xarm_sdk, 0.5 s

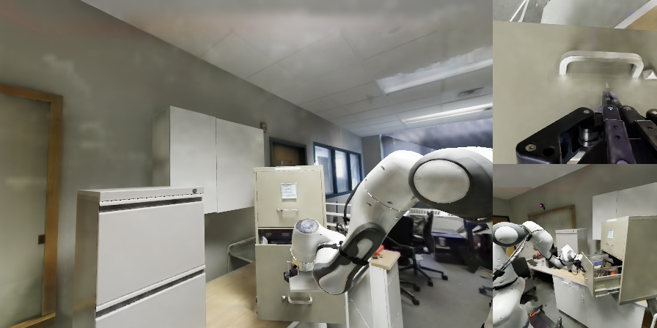R 549 -177 269, 40 -39 -83, 70 71 1, 0. Camera 48 516 704, 75 -65 8, -65 -76 -3
arm.set_servo_cartesian([548.5, -176.9, 268.8, 179.6, 33.8, 135.3])
arm.set_gripper_position(0)

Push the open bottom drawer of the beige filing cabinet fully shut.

arm.set_servo_cartesian([657.0, -296.7, 274.8, 179.8, 34.6, 135.5])
